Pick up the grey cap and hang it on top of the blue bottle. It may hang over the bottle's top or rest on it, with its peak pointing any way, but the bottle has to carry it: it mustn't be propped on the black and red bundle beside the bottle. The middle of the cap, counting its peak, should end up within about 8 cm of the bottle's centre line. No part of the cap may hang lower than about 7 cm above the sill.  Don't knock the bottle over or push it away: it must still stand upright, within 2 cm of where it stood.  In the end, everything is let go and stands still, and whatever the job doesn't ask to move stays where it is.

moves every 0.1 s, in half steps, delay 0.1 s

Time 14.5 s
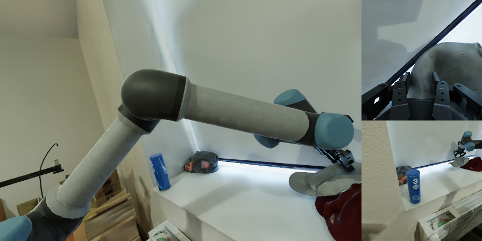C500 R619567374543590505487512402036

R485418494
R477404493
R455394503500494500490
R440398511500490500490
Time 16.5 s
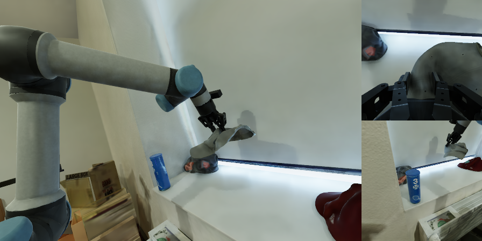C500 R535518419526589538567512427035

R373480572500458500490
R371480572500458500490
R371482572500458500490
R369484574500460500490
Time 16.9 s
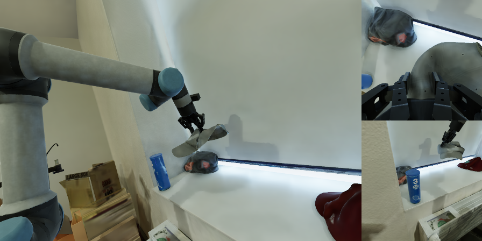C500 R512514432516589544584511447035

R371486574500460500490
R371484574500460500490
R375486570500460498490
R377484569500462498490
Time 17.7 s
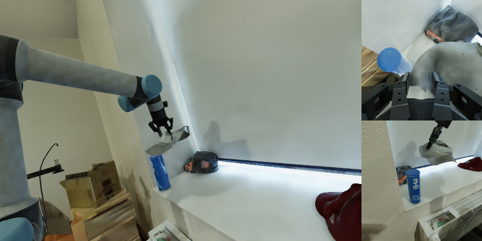C500 R472508455497589546599510487035

hold
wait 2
R478504520
R454504537
R425506562
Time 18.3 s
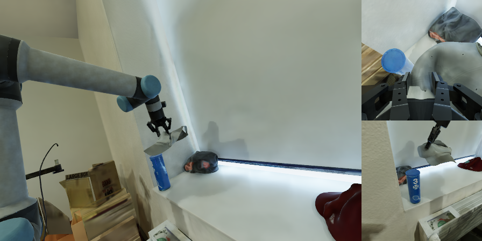C500 R468508458497589546599510488035

R415506571
R408510580
R408510580
R422528568
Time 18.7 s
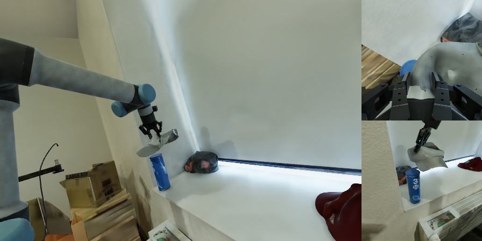C500 R454509469497589546599510488035

R435542557500500502490
R462562534
R475568521
R493568507
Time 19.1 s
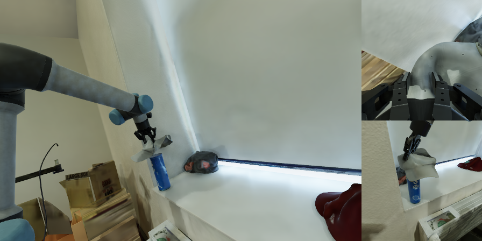C500 R443518478496588547599511488035

R496564504
R500554500
R500546498
R500528500
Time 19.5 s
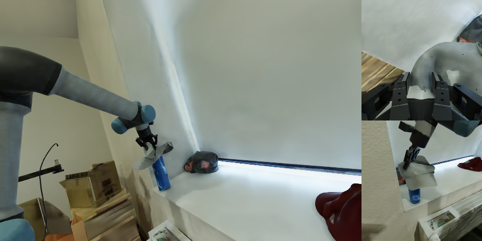C500 R443526479496588547599511488035

R500516500
R500508500
R500506498
R500506500
R500504500
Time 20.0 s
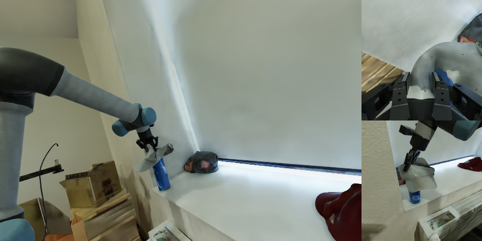C500 R443528479496588546599511488035

hold
hold
hold
R500500500500500500527
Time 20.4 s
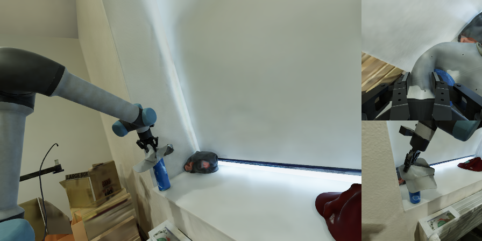C500 R443529479496589546599511488035

R500498500500500500527
R500498500500500500527
R500498498500500500520
R501470494500500500508
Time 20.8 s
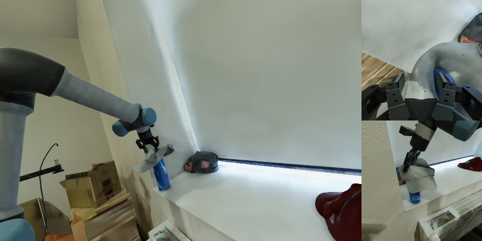C500 R443529479496589546599511488058

R501442488
R501414476502500500523
R500408468502500500523
R496406443502500500522
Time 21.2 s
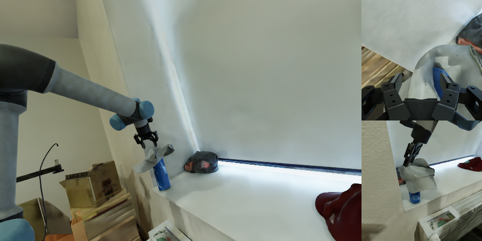C500 R443517475496588546599511488075

R494406425500500500510
R493422423
R493438435
R496468465
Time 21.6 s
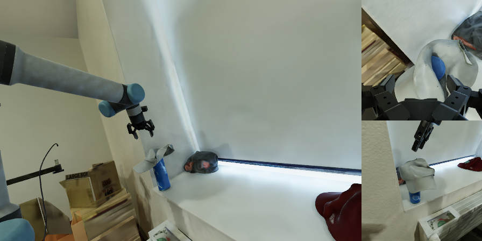C500 R442504464496588546599511488085

R498486484
hold
hold
hold
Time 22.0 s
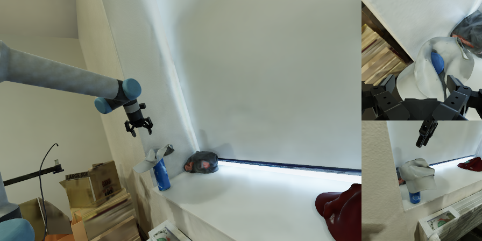C500 R442501461496588546599511488085

hold
hold
hold
hold
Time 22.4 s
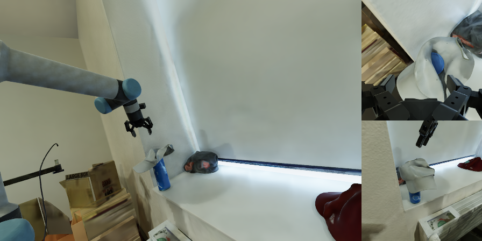C500 R442501461496588546599511488085

hold
hold
hold
hold
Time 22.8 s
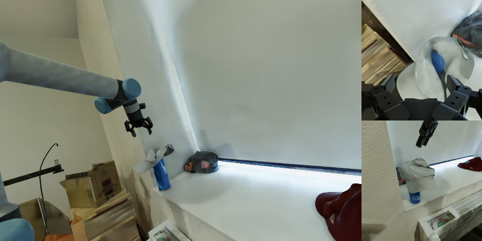C500 R442501461496588546599511488085

hold
hold
hold
hold
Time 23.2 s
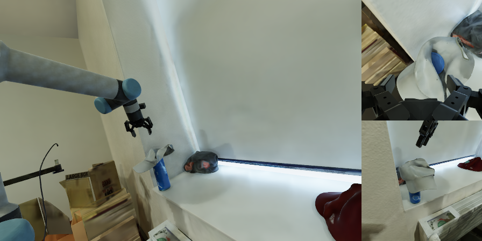C500 R442501461496588546599511488085

done
